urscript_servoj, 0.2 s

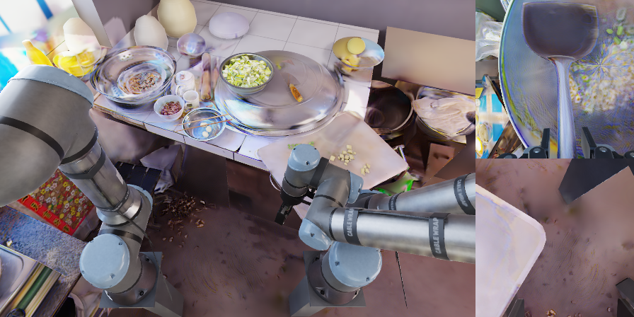R joints -30 -65 -157 -48 94 181, 205 -184 38, -6 3 -100, -85 53 7, 87. L joints -5 -90 -106 -88 128 -28, 8 732 270, -63 -13 -77, 73 24 -64, 33. Camera -193 -28 940, 57 1 -82, 0 -100 -1
servoj([-0.5210, -1.1344, -2.7375, -0.8401, 1.6420, 3.1668]) # right
rq_move(1) # right
servoj([-0.0954, -1.5644, -1.8536, -1.5390, 2.2308, -0.4800]) # left
rq_move(158) # left

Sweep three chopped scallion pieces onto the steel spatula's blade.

rq_move(0) # right
servoj([0.0160, -1.4068, -2.0196, -1.1672, 2.0565, -0.4813]) # left
rq_move(255) # left
